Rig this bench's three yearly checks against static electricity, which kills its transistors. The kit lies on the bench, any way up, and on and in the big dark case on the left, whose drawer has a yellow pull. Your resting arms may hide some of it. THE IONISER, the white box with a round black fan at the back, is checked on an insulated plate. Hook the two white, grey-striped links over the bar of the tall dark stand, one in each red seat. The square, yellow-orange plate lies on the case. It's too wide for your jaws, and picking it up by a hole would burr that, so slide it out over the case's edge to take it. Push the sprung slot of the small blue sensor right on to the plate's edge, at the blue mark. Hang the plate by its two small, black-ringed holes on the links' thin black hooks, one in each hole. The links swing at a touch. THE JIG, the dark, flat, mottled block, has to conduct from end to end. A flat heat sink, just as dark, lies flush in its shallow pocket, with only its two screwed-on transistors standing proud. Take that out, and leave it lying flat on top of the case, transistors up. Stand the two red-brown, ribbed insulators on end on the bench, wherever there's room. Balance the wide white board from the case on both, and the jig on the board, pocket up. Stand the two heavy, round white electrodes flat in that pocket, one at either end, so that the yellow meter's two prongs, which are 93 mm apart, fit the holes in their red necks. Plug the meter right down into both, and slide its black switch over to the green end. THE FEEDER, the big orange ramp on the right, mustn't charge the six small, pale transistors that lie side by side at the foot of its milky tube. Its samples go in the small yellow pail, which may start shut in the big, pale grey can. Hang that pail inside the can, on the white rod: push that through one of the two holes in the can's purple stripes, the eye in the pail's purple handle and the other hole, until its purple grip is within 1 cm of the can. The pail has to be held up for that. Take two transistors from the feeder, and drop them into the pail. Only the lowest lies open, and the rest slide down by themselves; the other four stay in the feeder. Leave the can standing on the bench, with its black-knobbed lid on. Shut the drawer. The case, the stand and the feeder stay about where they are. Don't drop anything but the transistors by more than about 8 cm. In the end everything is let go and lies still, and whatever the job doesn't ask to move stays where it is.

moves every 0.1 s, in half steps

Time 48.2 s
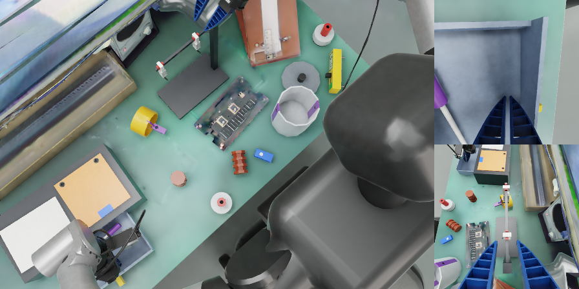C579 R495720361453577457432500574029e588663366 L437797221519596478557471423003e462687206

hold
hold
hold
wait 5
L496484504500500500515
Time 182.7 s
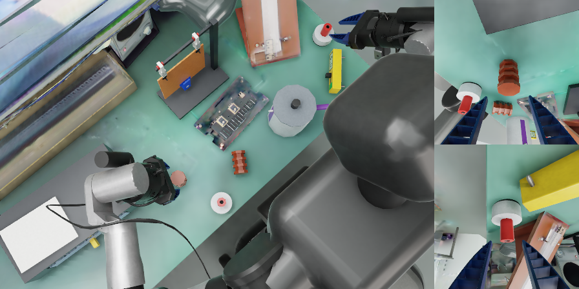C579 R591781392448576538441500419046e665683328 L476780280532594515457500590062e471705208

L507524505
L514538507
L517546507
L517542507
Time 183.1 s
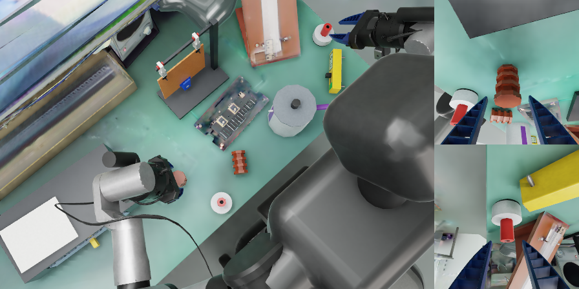C579 R591781392448576538441500419046e665683328 L478788281531594515457500590062e473708209

L515536505
L510526505
L507520502
L504510502
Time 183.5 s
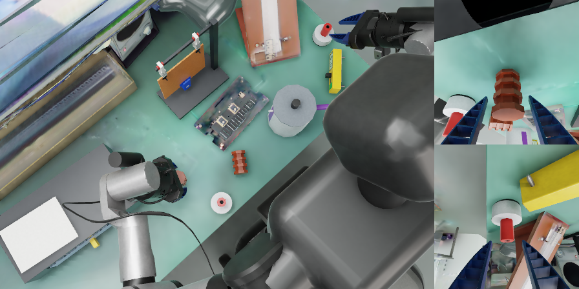C579 R591781392448576538441500419046e665683328 L480792282532594515457500590062e474710211

L503504500
L501500501500500500460
L501500501500500500460
L501500501500500500460
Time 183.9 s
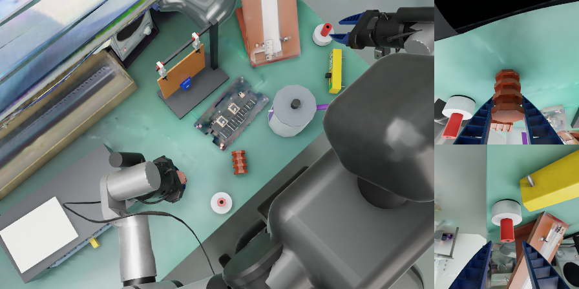C579 R591781392448576538441500419046e665683328 L480793282531594515456500590040e474711211

L501500501500500500462
L501500501500500500461
L501500501500500500461
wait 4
L500482500
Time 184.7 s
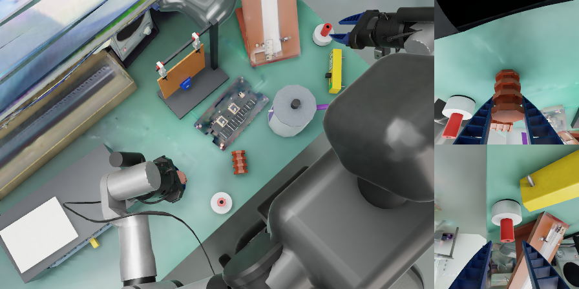C579 R591781392448576538441500419046e665683328 L481792282532594515457500590040e474710211

L500462500
L494450502
L493446504
L485464516
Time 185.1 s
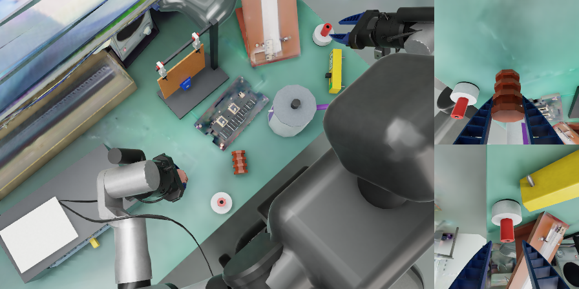C579 R591781392448576538441500419046e665683328 L481784282532594515457501590040e472708210

L477482525
L463498549
L452508566
L452510569
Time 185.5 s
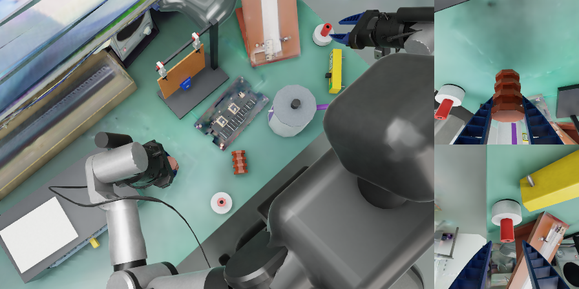C579 R591781392448576538441500419046e665683328 L474784292532594515457500590040e471708220

L455508564499496501490
L467512545
L480516531
L488528513
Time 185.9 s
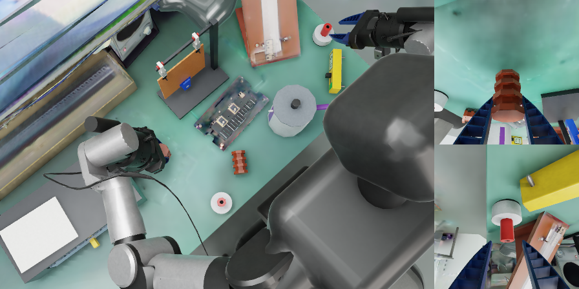C579 R591781392448576538441500419046e665683328 L468788300531594515455501590040e471708232

L494534505
L497530500
L497520500
L497508500
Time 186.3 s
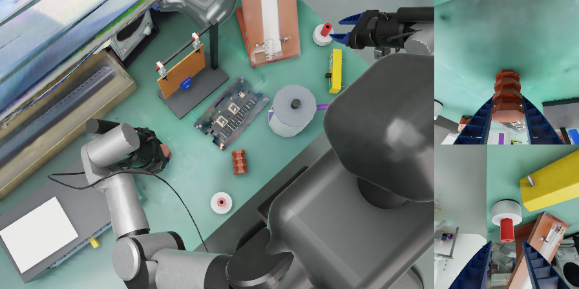C579 R591781392448576538441500419046e665683328 L468793300532594515456501590040e472709234

L496502501
L496502501
L496502501
L496502501
L496502501
L496502501
L496502501
L496502501
L496502501
L496502501
L496502501
L496502501
L496502501501500501521
L496502501501500501521
L497502500501500501518
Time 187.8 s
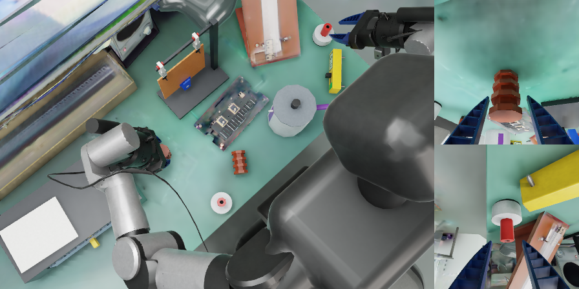C579 R591781392448576538441500419046e665683328 L468793301531594515456500590058e472709234

L497502497
hold
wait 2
L493482495
L489464494
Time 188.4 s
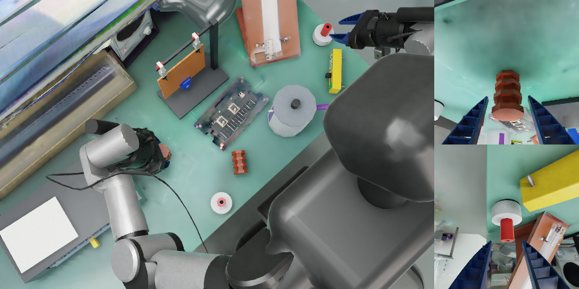C579 R591781392448576538441500419046e665683328 L467791300531594515456501590060e471709233

L488448495500502500500
L490440495500506500500
L510446502503518500500
L531460505503528503500
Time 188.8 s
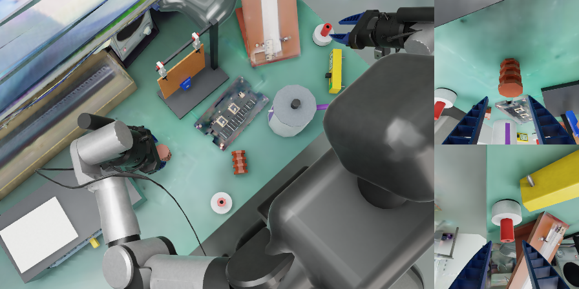C579 R591781392448576538441500419046e665683328 L468781299532594512464500593060e469705232

L562466507501546504500
L580468506501560504500
L590476508503568503500
L592486504501574504500
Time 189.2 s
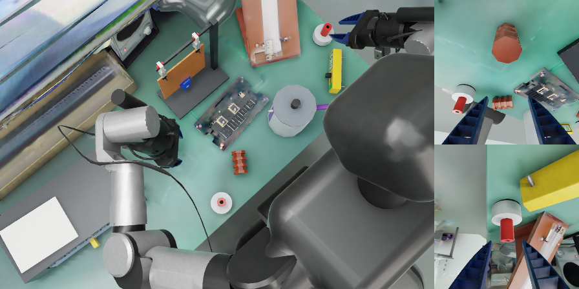C579 R591781392448576538441500419046e665683328 L484776299532595498507499600060e469705237

L592498501501574504500
L589504501503574503500
L582506497503572503500e510490550
L578504495503572503500e509484553
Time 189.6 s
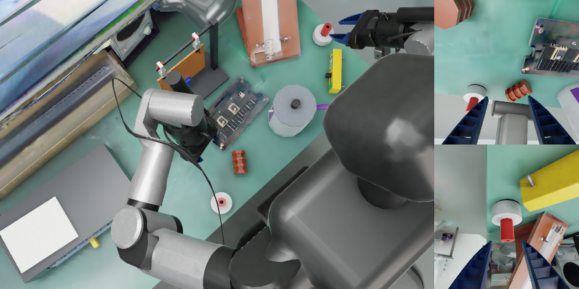C579 R591781392448576538441500419046e665683328 L501777298525596485557498582060e472705247

L570508492501574504500
L568514493503574503500
L563526493503568503500
L554534492503564503500e527494548
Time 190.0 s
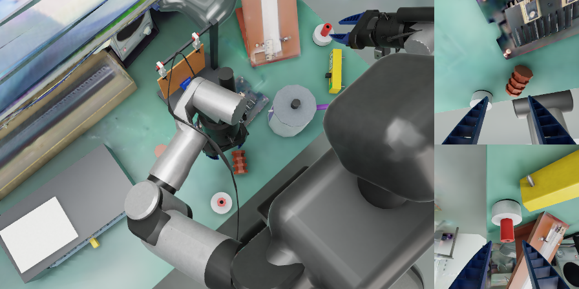C579 R591781392448576538441500419046e665683328 L515781297512596477591499542060e478705256

L544534493500554503500e523490544
L532530493501542504500
L523522496501530501500
L517514498500520500500
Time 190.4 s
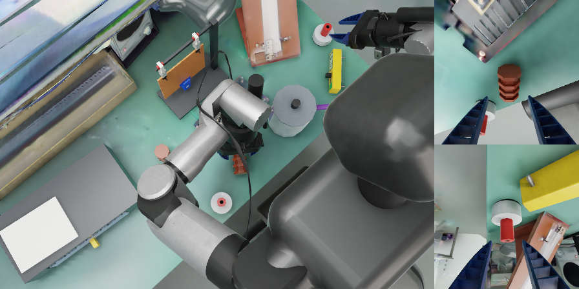C579 R591781392448576538441500419046e665683328 L521787295504597475599500516060e482705262

L507506502501510501500
Le498490510
Le497488508
hold
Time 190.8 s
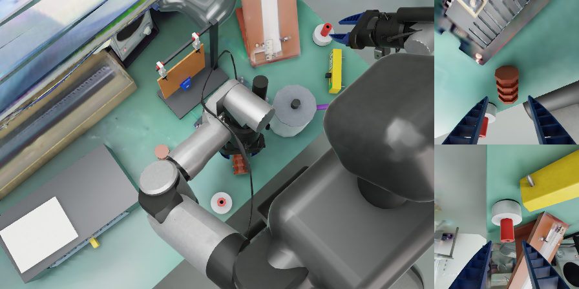C579 R591781392448576538441500419046e665683328 L522787295503597475599500513060e482704263

hold
hold
L500512497
L500524494
L502540487
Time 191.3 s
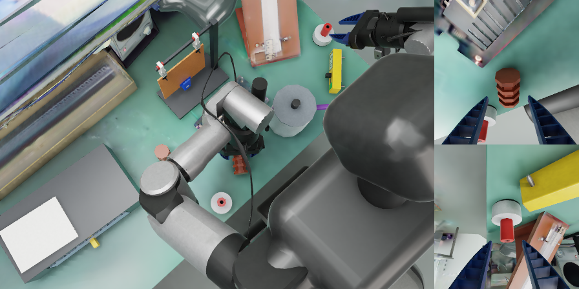C579 R591781392448576538441500419046e665683328 L521791295503597476599500513060e483705263

L504548486
L502544485
L502538487
L503528492
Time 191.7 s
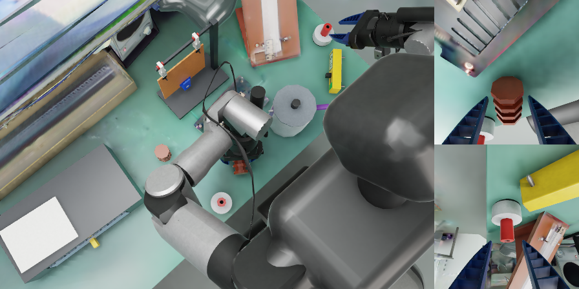C579 R591781392448576538441500419046e665683328 L522799293503597475599500513060e484708261

L502520493
L502510496
L502504496
L501502499500500500460
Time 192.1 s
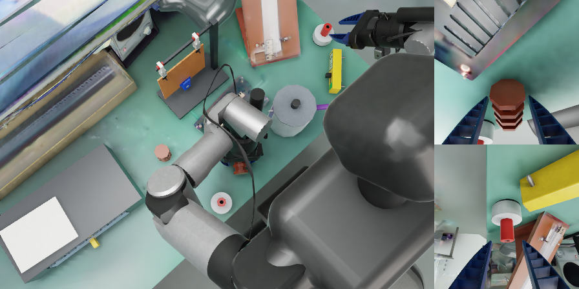C579 R591781392448576538441500419046e665683328 L522800292503597475599500513053e485709261

L501502499500500500460
L501502499499500499460
L501502499499500499462
L503502500500498500462
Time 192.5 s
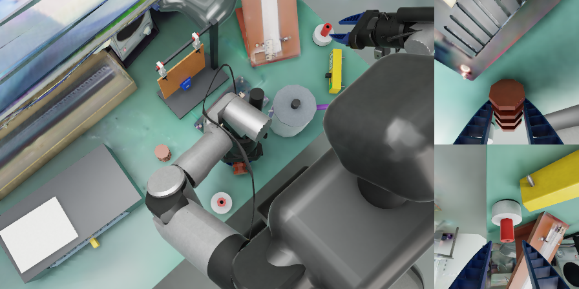C579 R591781392448576538441500419046e665683328 L522800292503597475599500513040e485709261

L501502499500500500462
hold
hold
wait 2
L501482499
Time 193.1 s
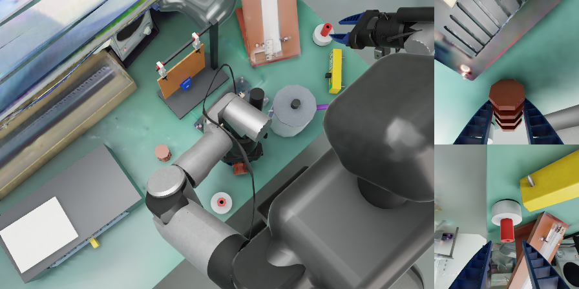C579 R591781392448576538441500419046e665683328 L522800292503597475599500513040e484708261

L501464499
L497444503504500499490
L494432508510502496490
L487438506523506490490
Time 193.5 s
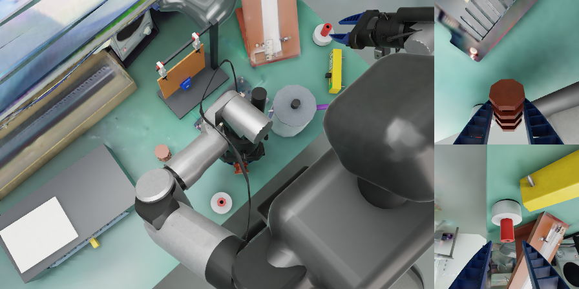C579 R591781392448576538441500419046e665683328 L522789292505598480599497511040e478704257

L483450505533510486490
L470462497545512484490
L463466495555516481490
L463480488546512486490
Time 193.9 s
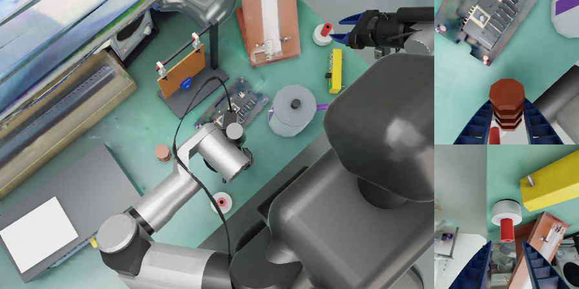C579 R591781392448576538441500419046e665683328 L516782292517598513599484497040e465698235

L465494488535506491490
L469498492530506492490
L466498492532506493490
L468498494532506493490
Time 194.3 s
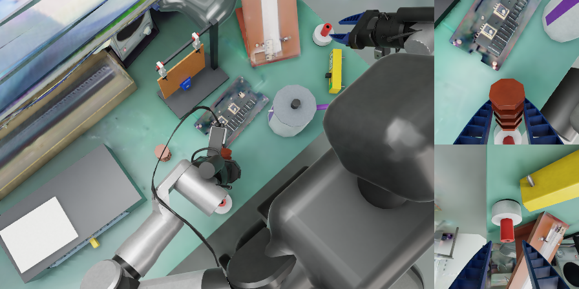C579 R591781392448576538441500419046e665683328 L510781291524590535597480486040e462692215

L465500491532506493490
L464502492533506495490
L463506488531506496490
L465504488531504496490
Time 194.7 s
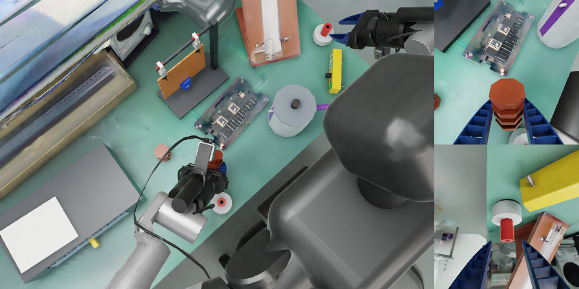C579 R591781392448576538441500419046e665683328 L504781291531577556595481474040e462687204

L463504488531502496490
L465506488531504496490
L464506489530504498490
L468508494530504500490
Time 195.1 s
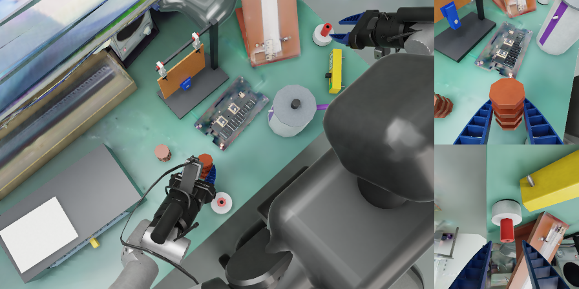C579 R591781392448576538441500419046e665683328 L497781289534561572593485468040e462685202

L475512496530504500490
L480514496530504498490
L479516494528504499490
L479524494531502499490
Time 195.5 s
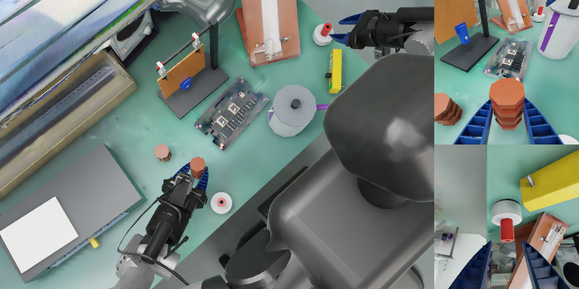C579 R591781392448576538441500419046e665683328 L493783289537542583592493462040e465693204

L480532496537500499490
L486538496530500500490
L489538499520500501490
L493536504511500501490
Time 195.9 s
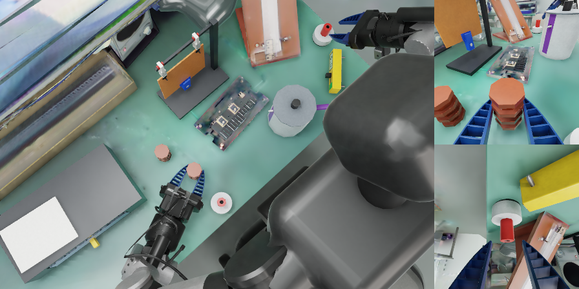C579 R591781392448576538441500419046e665683328 L490790288538526589592500461040e473709210

L497538503
L499528501
L499522501
L499510501
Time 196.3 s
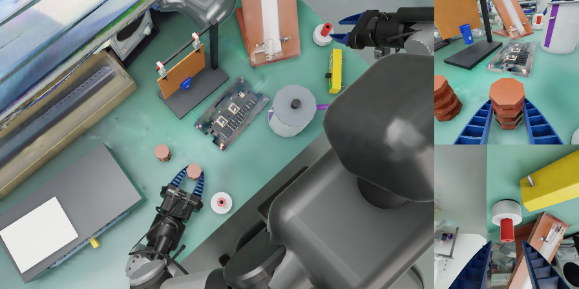C579 R591781392448576538441500419046e665683328 L490795288538525589592501461040e478715213

hold
hold
hold
L499500501499500499518
L500500500500500500518
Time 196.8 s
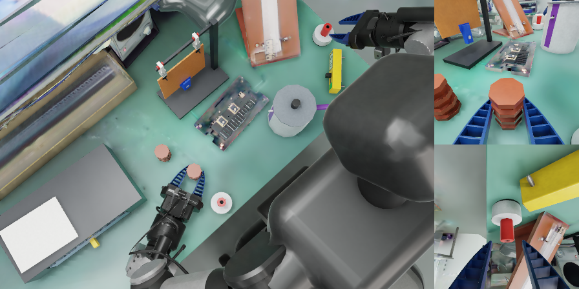C579 R591781392448576538441500419046e665683328 L490796288538525589592500461048e478715214

L499500501499500501515
hold
hold
hold
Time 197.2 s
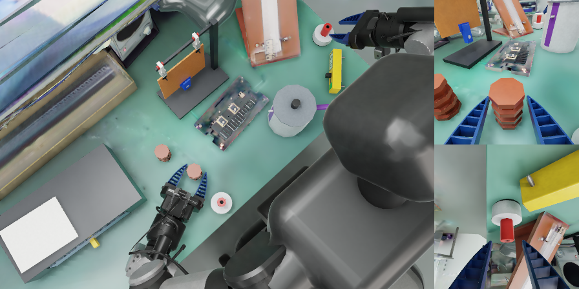C579 R591781392448576538441500419046e665683328 L490796288538526589592500461056e477715213

hold
L493494483
L486490467
L478484442497496497500
L478476426496492493500
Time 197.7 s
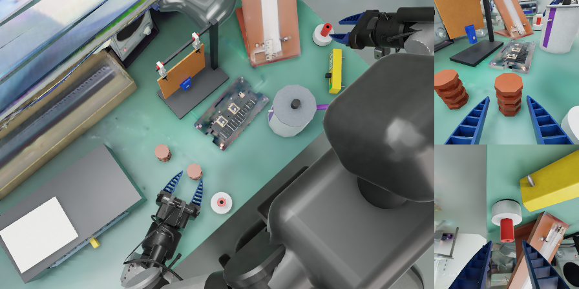C579 R591781392448576538441500419046e665683328 L487792280537525590593499462056e475710208

L481460421488480481500
L490448426482470471500
L491434423475462463500
L485430417470456460500e490380404
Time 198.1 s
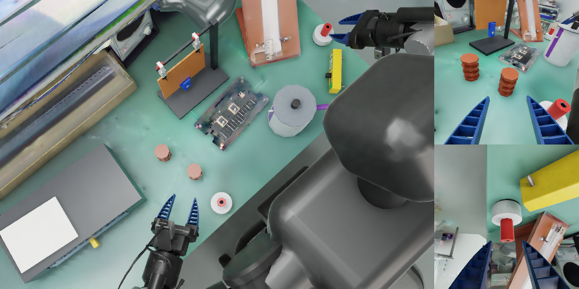C579 R591781392448576538441500419046e665683328 L483781265521532592596474487056e471693192

L466436416462454469540e498366419
L448444417458456476540
L430454423451460484529
L420466427447462491511
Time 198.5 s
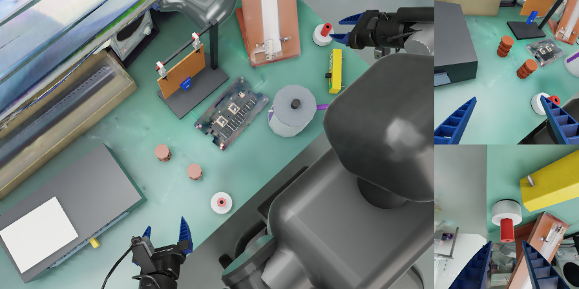C579 R591781392448576538441500419046e665683328 L471772247500560580588462529098e470665182

L406470436448460493500
L401472446450458491500
L418478468465466494500
L436484487480474496500
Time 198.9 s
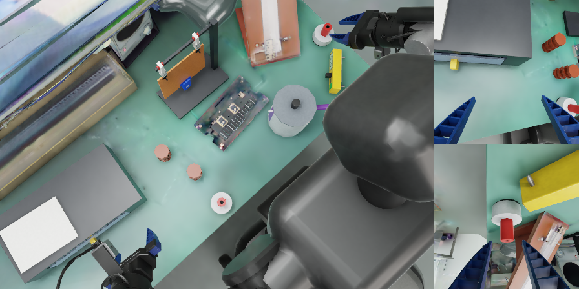C579 R591781392448576538441500419046e665683328 L452768237485582555573472563100e472646184

L444494491485474495500
L441494491483474496500
L446496497486476496500
L454496506493480498500
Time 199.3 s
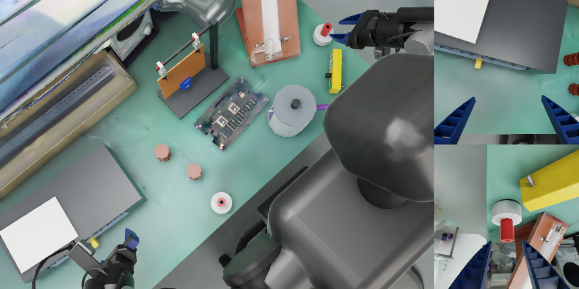C579 R591781392448576538441500419046e665683328 L441767235479588543559476577100e472644185

L460500503499482496500
L482504500493488498500
L480502499496490498500
L485500498494490500500
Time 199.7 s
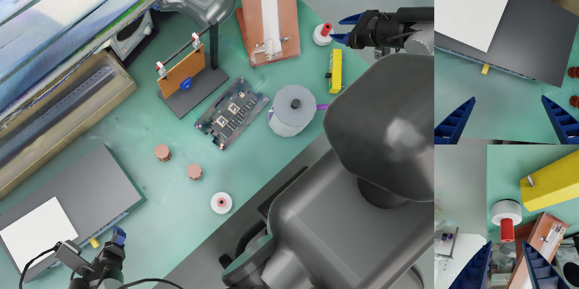C579 R591781392448576538441500419046e665683328 L435767235478589541552475582100e471645186

L496504501491494502500e479482543
L487506501490488501500e471478561
L473508497486478499500e464476577
L434518507482458495500e444482624
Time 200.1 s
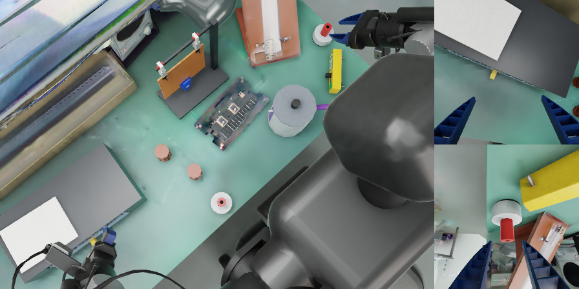C579 R591781392448576538441500419046e665683328 L429765234473590535543479588100e468642195

L405532520481442487500e435502659
L385540532479432492500e440522692
L386536537479438497500e461540692
L396524528476448506500
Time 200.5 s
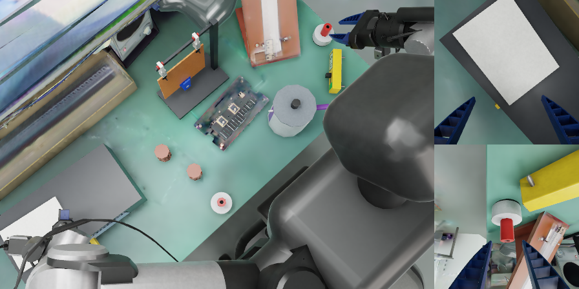C579 R591781392448576538441500419046e665683328 L405770239465593507497491600100e459646228

L394514522472452511500
L411510523474462510500
L421508516477466510500
L444514509483476507500
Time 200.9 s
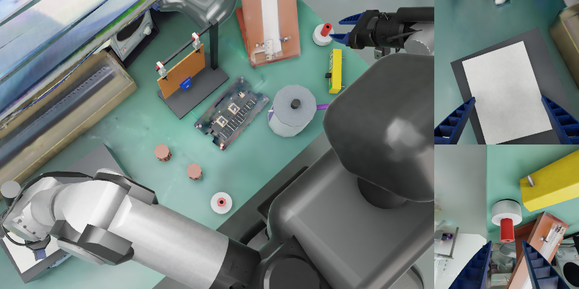C579 R591781392448576538441500419046e665683328 L386771244460590482467505594100e461662252

L460518509488486505500
L477524501493492501500
L487530503
L500522500e495526483
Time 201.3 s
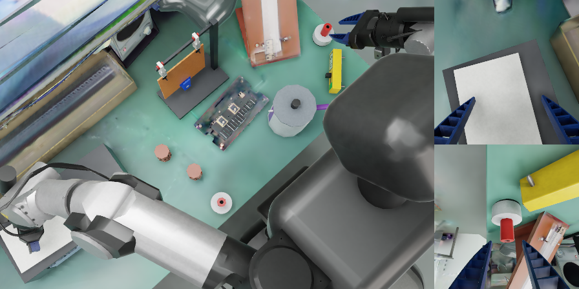C579 R591781392448576538441500419046e665683328 L381775246459588476463508592100e462675252

L504512499e495504488
L506504500
L504504499
L503504497
